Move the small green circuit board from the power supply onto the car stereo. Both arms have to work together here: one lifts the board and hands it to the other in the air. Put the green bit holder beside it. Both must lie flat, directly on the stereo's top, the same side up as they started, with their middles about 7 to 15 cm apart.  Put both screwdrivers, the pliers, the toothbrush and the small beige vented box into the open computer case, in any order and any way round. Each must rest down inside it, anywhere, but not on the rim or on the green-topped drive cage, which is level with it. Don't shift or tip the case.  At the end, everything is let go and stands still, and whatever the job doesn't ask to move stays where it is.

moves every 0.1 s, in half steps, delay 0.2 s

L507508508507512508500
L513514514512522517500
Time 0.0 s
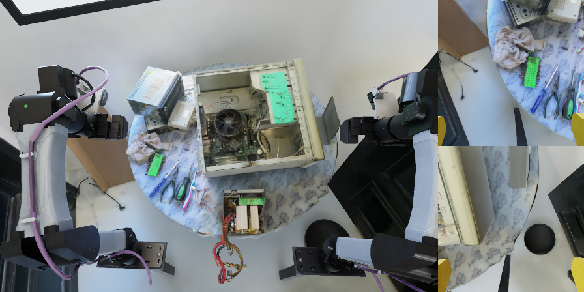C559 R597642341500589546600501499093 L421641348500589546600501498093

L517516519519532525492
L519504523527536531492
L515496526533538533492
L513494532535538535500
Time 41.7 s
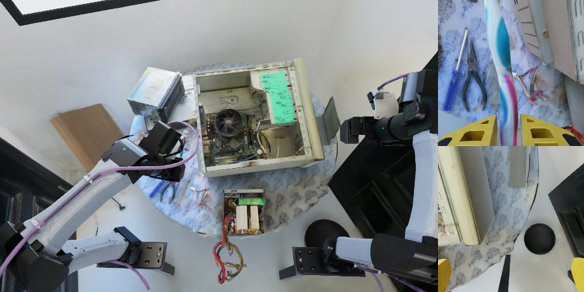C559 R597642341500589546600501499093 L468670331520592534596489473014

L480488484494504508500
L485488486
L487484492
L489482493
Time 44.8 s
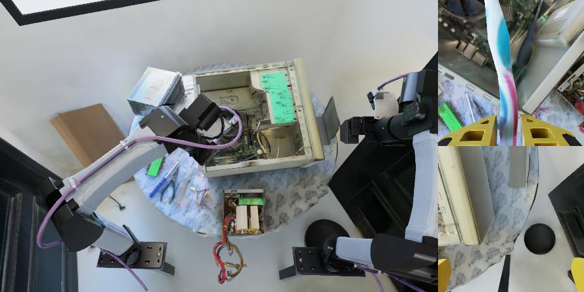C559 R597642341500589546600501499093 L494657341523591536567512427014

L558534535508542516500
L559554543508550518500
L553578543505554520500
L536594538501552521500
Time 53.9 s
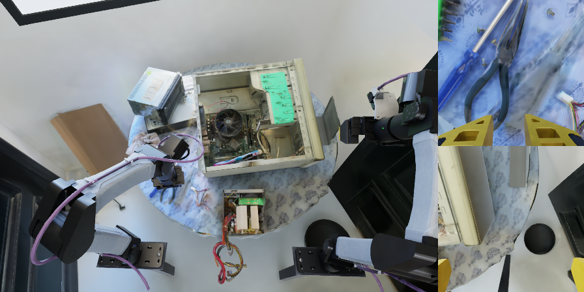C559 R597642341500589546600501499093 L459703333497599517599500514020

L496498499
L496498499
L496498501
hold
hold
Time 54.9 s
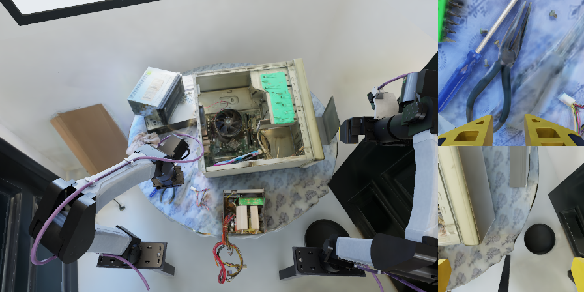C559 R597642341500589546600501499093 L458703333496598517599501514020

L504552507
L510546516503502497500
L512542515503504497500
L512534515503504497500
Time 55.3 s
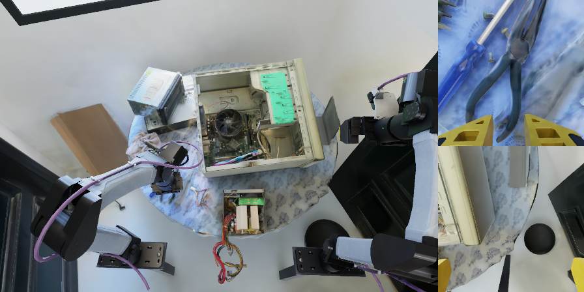C559 R597642341500589546600501499093 L456710331495599515599503515020

L510528511503504497500
L510520509
L509514508
L509510508
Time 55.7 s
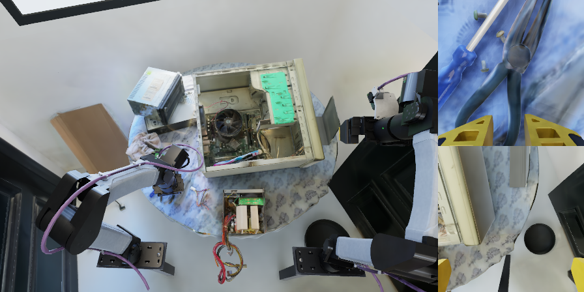C559 R597642341500589546600501499093 L456714332495599516599502515020

L506510504
L505510502497504499492
L505508502499504498492
L505504502499502498489
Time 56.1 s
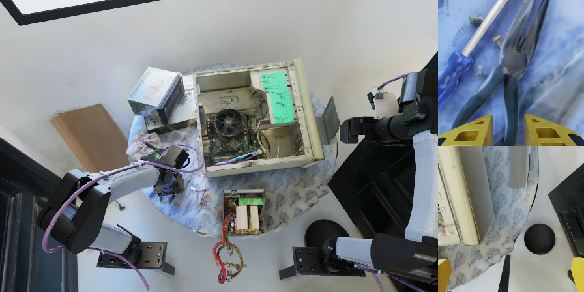C559 R597642341500589546600501499093 L457715332496598517599502515018

L502502499499500498491
L502502499497500499492
L502502499497500499495
L502502499497500499495
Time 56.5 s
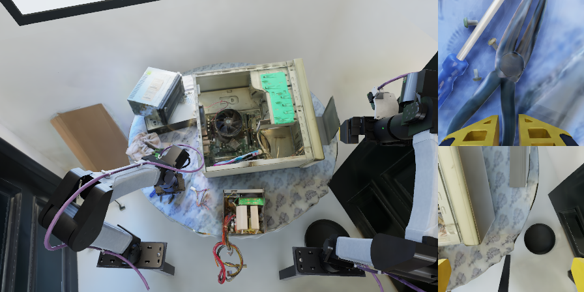C559 R597642341500589546600501499093 L457716333496598518599501513011

L502476499
L502452499
L505420502501500497490
L506392504
L511364507513500495490
L512354504518500496490
L513350500522498497490
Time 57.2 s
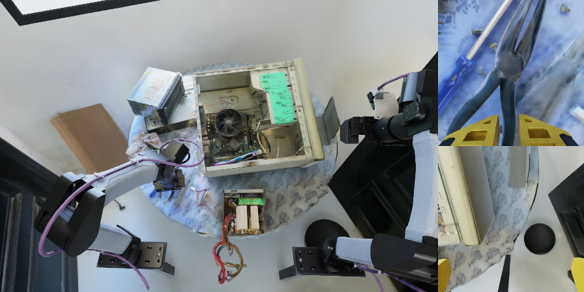C559 R597642341500589546600501499093 L458707334497598519599500513011

L510348499525496498490
L509346501523502499490
L505344502521510499490
L503360501515518501490
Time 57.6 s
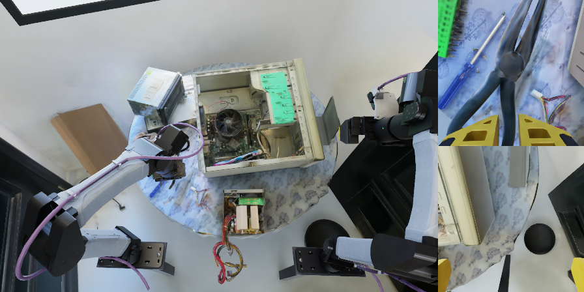C559 R597642341500589546600501499093 L463687337502596529599494511011

L499378496511524502490
L494418487508520504490
L490452484504512505490
L492474482501508504490
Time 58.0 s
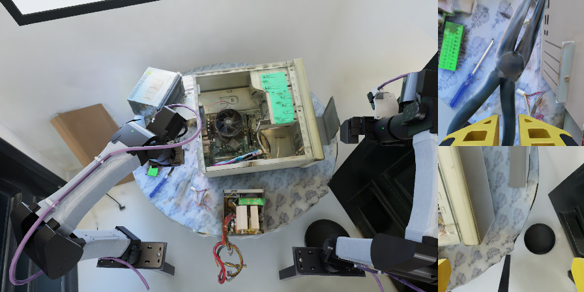C559 R597642341500589546600501499093 L465668340506593536600492503011

L494474487
L495472491
L498470494506502498490
L499472496507500496490
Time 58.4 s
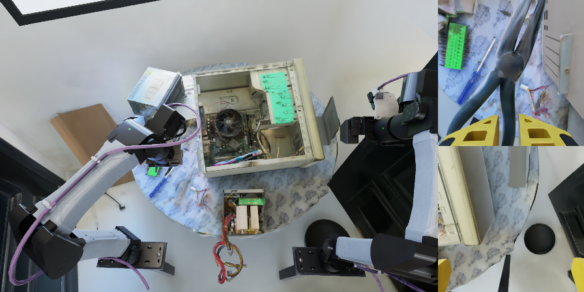C559 R597642341500589546600501499093 L464667339505594535600495499011

L499474498507500496490
L499484496
L501492497
hold
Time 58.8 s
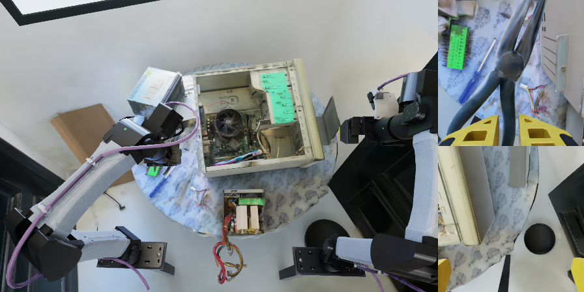C559 R597642341500589546600501499093 L464664338506593536600494499011

hold
hold
hold
L524496509503514503490
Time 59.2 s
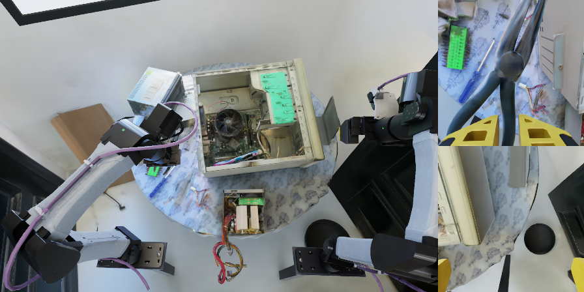C559 R597642341500589546600501499093 L464663338507593537600494498011

L549494513504528507490
L568490519508542510490
L576498525507546514491
L575502529508548516490
L578500530510550516490
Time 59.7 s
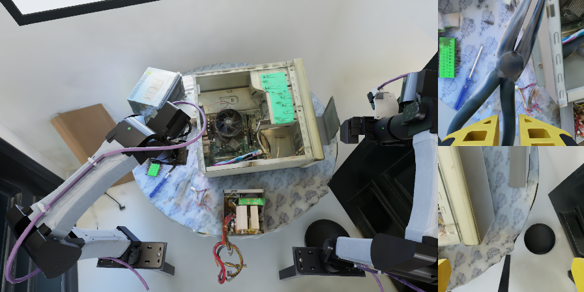C559 R597642341500589546600501499093 L471661338511592538599495484011

L579498532512550515490
L583498533513552513490
L586498534513552513490
L586498536515552512490
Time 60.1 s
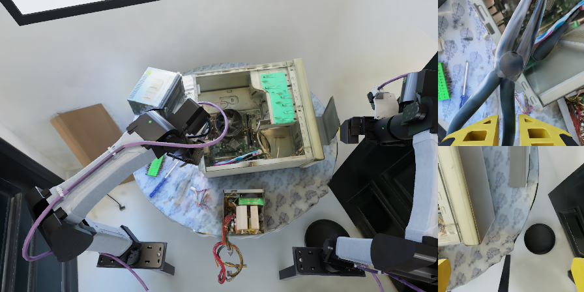C559 R597642341500589546600501499093 L483659339513592538591503460011

L589498537515552512490
L590498535515554512490
L588502535512554511490
L586508534510554511490
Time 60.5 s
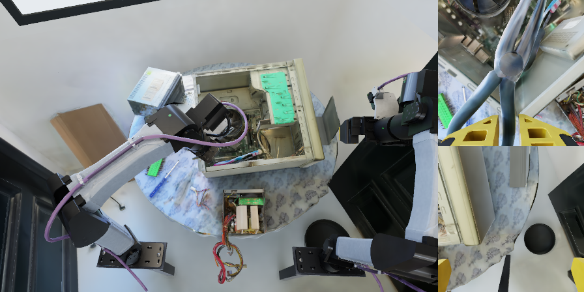C559 R597642341500589546600501499093 L495657342518591538578511438011

L577522533509554514490
L572536530505556515490
L560558528501556516490
L553572531499556515491
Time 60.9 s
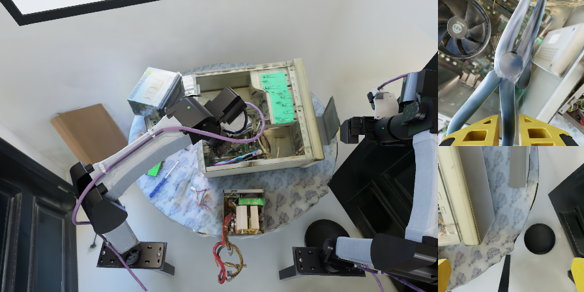C559 R597642341500589546600501499093 L505657346521590538559520422011

L541586533497554516491
L533596535496552514491
L524592532497540510491
L515604533495534510490
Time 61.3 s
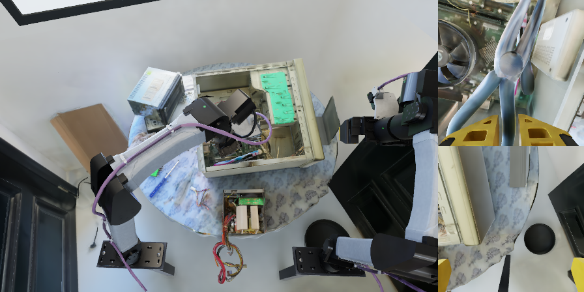C559 R597642341500589546600501499093 L511665349520592534534526410011

L515610533494530508490
L515606533493526504490
L513612532494518502490
L514606529495512498490
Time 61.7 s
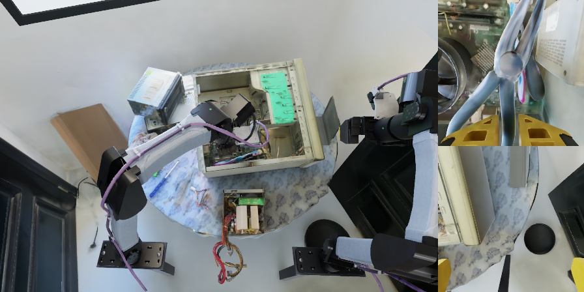C559 R597642341500589546600501499093 L510676352518594530518527405011

L515598526496508495490
L518580521496506495490
L515572520496504493490
L514568516496504493491
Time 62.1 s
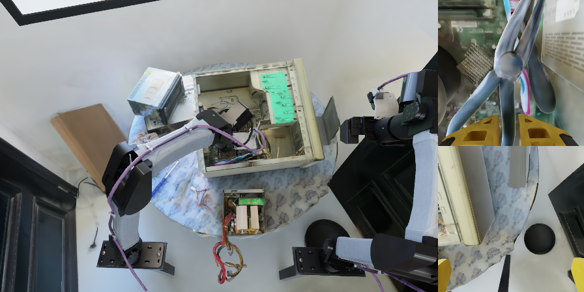C559 R597642341500589546600501499093 L510687355517594529512527404011

L509570514494504496490
L506570513492502496491
L508566510492502496491
L506560506492502496490
